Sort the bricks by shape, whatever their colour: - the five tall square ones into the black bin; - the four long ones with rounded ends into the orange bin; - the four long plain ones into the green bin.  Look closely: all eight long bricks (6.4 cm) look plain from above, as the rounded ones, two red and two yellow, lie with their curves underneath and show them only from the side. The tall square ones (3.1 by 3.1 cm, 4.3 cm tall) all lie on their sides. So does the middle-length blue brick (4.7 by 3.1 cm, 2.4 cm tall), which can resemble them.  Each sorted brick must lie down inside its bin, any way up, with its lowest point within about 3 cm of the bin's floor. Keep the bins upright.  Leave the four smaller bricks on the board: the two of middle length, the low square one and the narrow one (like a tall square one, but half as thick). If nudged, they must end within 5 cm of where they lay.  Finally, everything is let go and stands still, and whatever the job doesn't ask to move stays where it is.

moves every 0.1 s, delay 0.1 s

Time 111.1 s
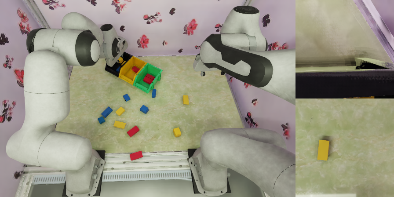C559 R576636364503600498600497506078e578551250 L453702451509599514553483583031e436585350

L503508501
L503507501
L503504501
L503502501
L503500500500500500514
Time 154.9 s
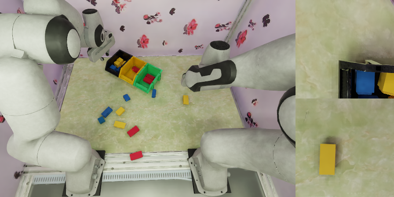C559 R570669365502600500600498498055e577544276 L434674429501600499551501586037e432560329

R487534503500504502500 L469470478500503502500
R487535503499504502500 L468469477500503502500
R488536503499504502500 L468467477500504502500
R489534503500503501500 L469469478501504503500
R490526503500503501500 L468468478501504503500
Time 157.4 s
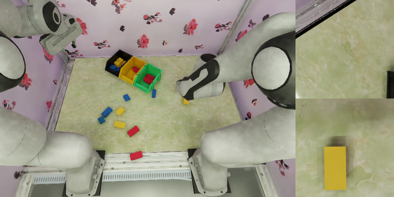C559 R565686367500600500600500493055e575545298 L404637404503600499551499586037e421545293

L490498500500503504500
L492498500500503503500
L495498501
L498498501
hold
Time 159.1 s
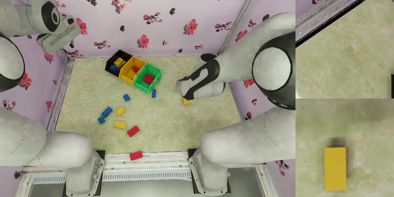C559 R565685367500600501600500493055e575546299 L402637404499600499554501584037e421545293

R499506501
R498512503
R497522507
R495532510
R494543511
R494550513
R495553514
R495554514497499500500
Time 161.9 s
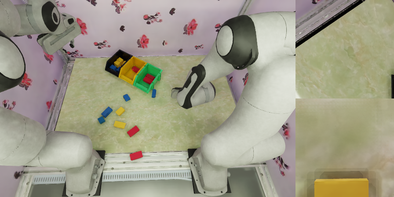C559 R563711372500600499600500494055e572560331 L402637404499600499554501584037e421545293

R500497499501500500460
R500497499500500500460
R500497499500500500472
R500497499500500500481
R500497499500500500481
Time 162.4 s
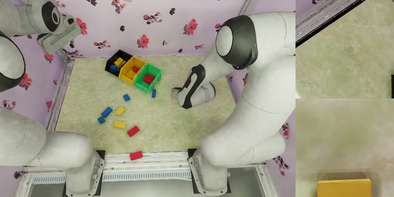C559 R563710372500600500600500494031e572560330 L402637404499600499554501584037e421545293

R500497499500500500481
R500492496
R501488493
R502481490
R502475486
R502466487
R501459490
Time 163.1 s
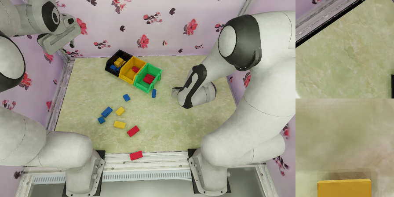C559 R563707371501600500600499494031e572557327 L402637404499600499554501584037e421545293

R501456498
R501455504
R503467503
R503480499
R503491495
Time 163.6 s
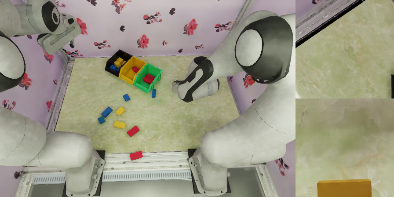C559 R562694373501600501600499493031e574550313 L402637404499600499554501584037e421545293

R503498493
R503499493
R503499494
R503498496
R502498497
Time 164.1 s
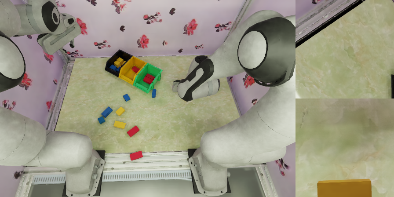C559 R563694372501600500600499493031e575549311 L402637404499600499554501584037e421545293

R501497499
R500497499
R499498500
hold
hold
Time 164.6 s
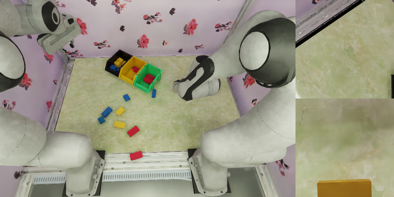C559 R563693372500600500600500494031e575549310 L402637404499600499554501584037e421545293

hold
hold
R498493501500499500490
R497486502500497500490
R492481505501495500490
R489478509501495500490
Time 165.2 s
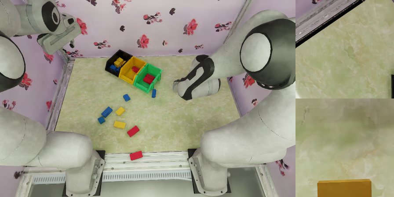C559 R563691371500600499600500496031e575548308 L402637404499600499554501584037e421545293

R480479515502493499490
R472482520502491499490
R464488526502489499490
R459493529501488499490
R458498531501487498490
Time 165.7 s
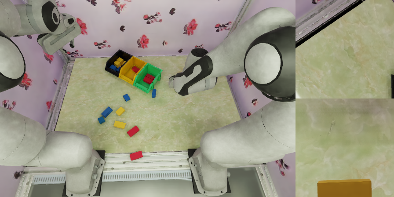C559 R555684376500600502600499505031e573547303 L402637404499600499554501584037e421545293

R458503532501486497490
R458508533500487497490
R457512534500488497490
R456514535500488498490
R455514536500488497490
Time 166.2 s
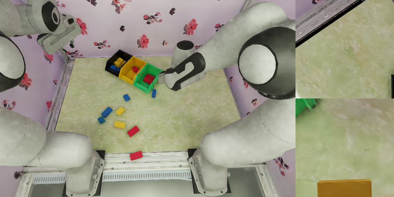C559 R541680384502600505597497523031e570548306 L402637404499600499554501584037e421545293

R455514536500487497490
R455514536500487497490
R455513536500487497490
R456514536501487496490
R457514537501486496490
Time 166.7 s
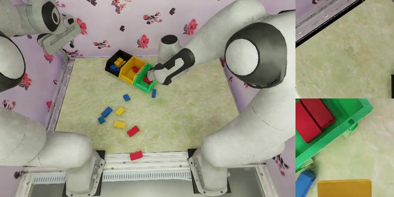C559 R525679393503600507592495539031e567552315 L402637404499600499554501584037e421545293

R457514537501485496490
R457515537501485496490
R458515538501485496490
R458516538501485496490
R458516538501485495490
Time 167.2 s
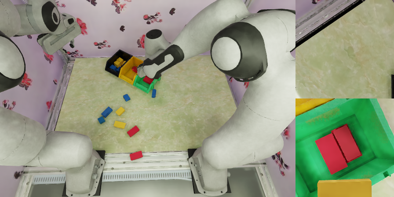C559 R510678403504600509583492554031e562557323 L402637404499600499554501584037e421545293

R458517538501486495490
R457517538501486495490
R457518539501486495490
R458519539502486495490
R458521540502487495490
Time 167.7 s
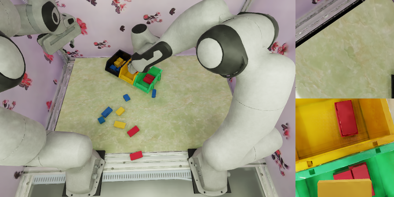C559 R495678412505599510572489568031e556564331 L402637404499600499554501584037e421545293

R459523540502487495490
R462528537502488495490
R465532535502489495490
R474537529502491495490
R481539525502493496490
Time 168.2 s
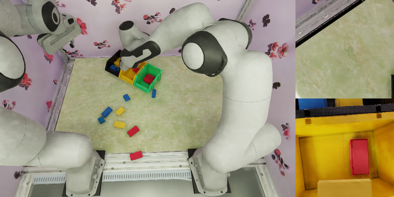C559 R481680420506599512561487578031e550573338 L402637404499600499554501584037e421545293

R489545520502493496490
R494549517503493495490
R497542515503495496490
R498541514504496497490
R498538514504497497490
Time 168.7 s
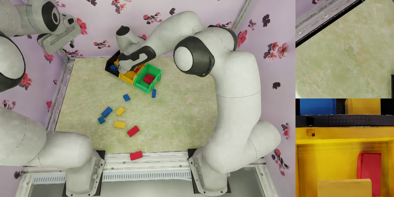C559 R478689422507599511555487582031e546581343 L402637404499600499554501584037e421545293

R499536513504498497490
R499535513504498497490
R499533513504498497490
R499530513505499498490
R499526513505499498490
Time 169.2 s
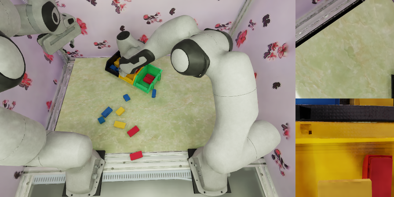C559 R477696423508599510554487583031e545585345 L402637404499600499554501584037e421545293

R499523512505499498490
R500521512504499497490
R500520512504499497490
R500520512504499497490
R500520512504499497490
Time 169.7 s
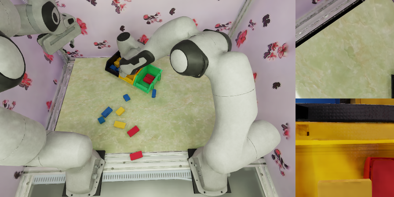C559 R477697423508599511553486583031e544586346 L402637404499600499554501584037e421545293

R500522510504500498490
R500521508
R499514504
R500508503
R501504503
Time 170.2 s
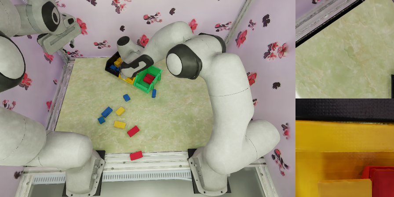C559 R477704426509599514552483584031e542590347 L402637404499600499554501584037e421545293

R501502502
hold
R501501500501501500514
R501501500500501500511
R501501500500501500510
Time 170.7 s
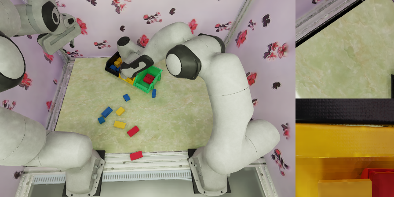C559 R477704426509599514553483583042e542591347 L402637404499600499554501584037e421545293

hold
hold
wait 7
R500490499
R500480498
R500470498500498500500
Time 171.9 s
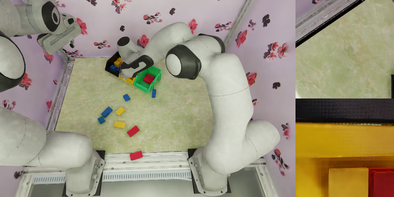C559 R477704427509598515553483583041e542591347 L402637404499600499554501584037e421545293

R501462496499497499500
R502464492498495499500
R502469487497493498500
R500475478495489498500
R498480469494486498500
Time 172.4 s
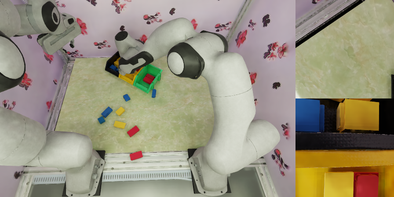C559 R475695428509598517551481584041e543587345 L402637404499600499554501584037e421545293

R494483458493482498515
R491484450493478498515
R490485446493475498509
R491485445493473497500
R492486446493471497500
